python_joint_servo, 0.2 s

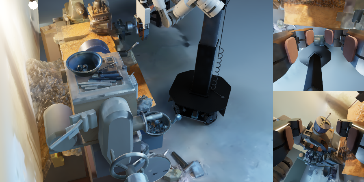R joints 131 -76 8 73 18 25 -94, 534 175 1036, 29 95 8, 46 -6 -89, 101. L joints -125 -111 107 -111 12 149 -59, 442 342 922, 0 -1 -100, 67 -74 0, 27. Torso joints 339. Base. Head 10 62. Camera -284 2270 2258, 28 -69 -67, -93 -37 0
right.servo_j([2.280, -1.328, 0.147, 1.274, 0.316, 0.428, -1.638])
right.gripper.move(0.101)
left.servo_j([-2.176, -1.934, 1.865, -1.938, 0.208, 2.606, -1.036])
left.gripper.move(0.027)
torso.move(0.339)
base.move(0.000, 0.000, 0.000)
head.move(0.172, 1.083)

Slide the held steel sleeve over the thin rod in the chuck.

left.gripper.move(0.026)
base.move(0.001, 0.005, 0.019)
